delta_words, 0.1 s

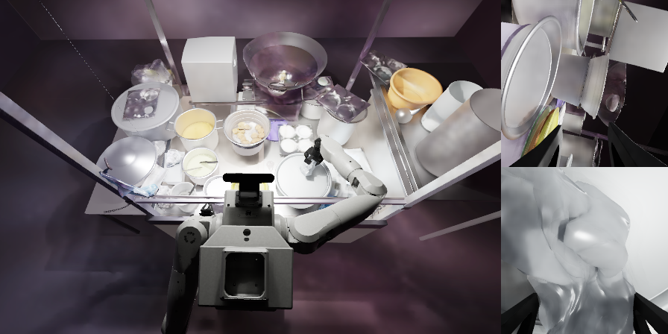R 388 1327 777, -9 99 -9, -73 -1 68, 76. L -291 1343 480, 2 15 99, -17 -97 15, 38. Camera 1553, -2 87 49, 100 2 0

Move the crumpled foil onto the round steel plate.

R left 3 down 1 near 1 tipaway 0 close 10 L right 0 tipaway 0 open 1
